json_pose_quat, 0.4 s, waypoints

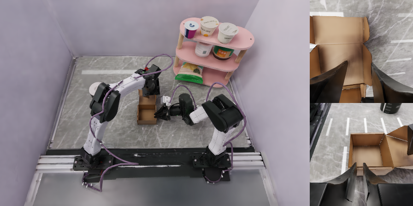R 247 -19 76, 3 98 -20, 100 -3 2, 16. L 389 -3 67, 37 -16 -92, 0 -99 17, 51. Camera -187 17 949, 51 -3 -86, -2 -100 3
{"right": {"position": [0.247, -0.019, 0.076], "rotation": [0.435, -0.552, -0.544, -0.459], "gripper": 0.016}, "left": {"position": [0.389, -0.003, 0.067], "rotation": [0.085, 0.979, 0.017, 0.187], "gripper": 0.051}}

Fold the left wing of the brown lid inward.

{"right": {"position": [0.246, -0.020, 0.073], "rotation": [0.436, -0.562, -0.541, -0.449]}, "left": {"position": [0.391, -0.005, 0.077], "rotation": [0.095, 0.976, 0.015, 0.196], "gripper": 0.052}}
